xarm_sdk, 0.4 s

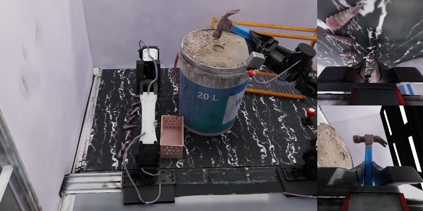R 212 -44 478, 61 72 32, -14 -30 94, 25. L 435 283 20, -9 1 -100, 7 -100 -1, 32. Camera -738 297 997, 76 -3 -65, -4 -100 0
right.set_servo_cartesian([211.7, -44.2, 478.5, 71.1, -4.7, 141.5])
right.set_gripper_position(228)
left.set_servo_cartesian([435.0, 282.8, 20.5, -179.3, 5.0, 4.1])
left.set_gripper_position(293)

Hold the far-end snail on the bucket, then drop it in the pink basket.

right.set_servo_cartesian([211.8, -44.2, 478.3, 71.1, -4.7, 141.5])
right.set_gripper_position(0)
left.set_servo_cartesian([438.3, 282.6, 10.6, -179.3, 4.5, 3.1])
left.set_gripper_position(249)
